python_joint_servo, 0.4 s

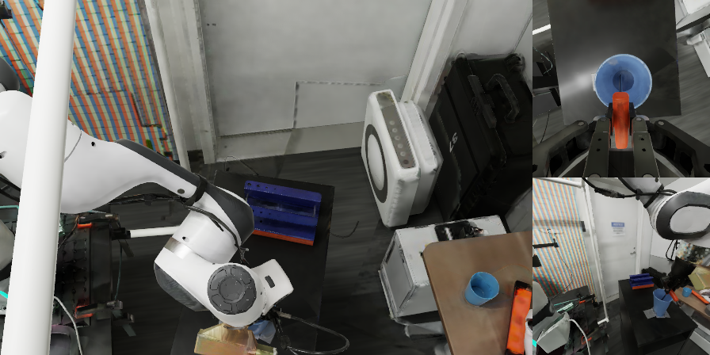R joints -2 14 -23 -123 25 131 -111, 522 -183 191, 7 23 -97, 93 -37 -2, 19. Camera 514 -552 1295, 6 52 -85, 99 -11 0
arm.servo_j([-0.029, 0.242, -0.398, -2.151, 0.437, 2.289, -1.934])
arm.gripper.move(0.019)

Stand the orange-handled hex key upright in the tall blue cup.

arm.servo_j([-0.046, 0.284, -0.374, -2.183, 0.525, 2.378, -2.024])
arm.gripper.move(0.052)
